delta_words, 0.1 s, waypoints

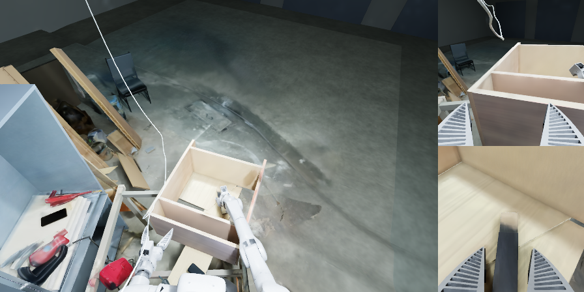R 63 1416 789, -10 82 57, 97 -4 23, 69. L -268 1147 454, 6 37 93, 100 3 -7, 119. Camera 1438, 2 74 67, 100 -3 0

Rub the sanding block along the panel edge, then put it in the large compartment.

R left 1 up 69 near 10 tipaway 0 open 3
